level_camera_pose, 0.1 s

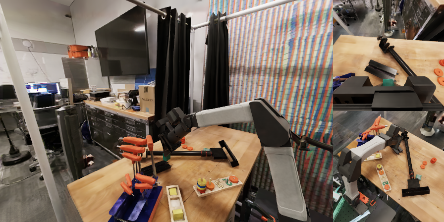R -3 374 604, -56 71 43, 61 0 79, 28. Camera 470, -1 24 97, 100 2 0
R499593401444571543561500579028

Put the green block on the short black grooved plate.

R496597403444571543561500579017
